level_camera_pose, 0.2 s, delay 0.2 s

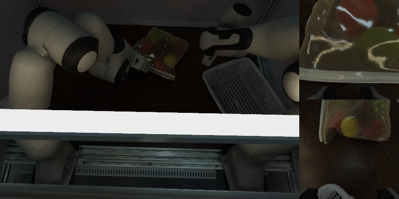R 275 938 705, -19 98 8, 40 0 92, 64. L -64 1088 743, 17 93 34, 89 0 -45, 27. Camera 1150, 2 89 45, 100 -2 0
R569735426481598508540500592064 L484772436517593534589500455027

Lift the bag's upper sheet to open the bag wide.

R569734426481598509540500592063 L486768440519589541590500457028
